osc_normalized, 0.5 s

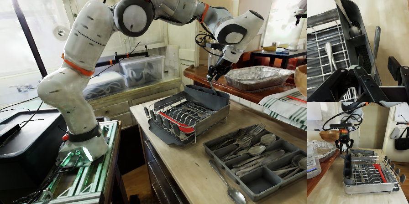R 669 220 226, -24 46 -85, 96 27 -12, 40. Camera 283 -563 507, 4 90 -43, 99 -10 -11

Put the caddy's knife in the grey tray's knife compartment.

[-0.031, 0.076, -0.121, 0.000, 0.000, 0.000, 0.05]
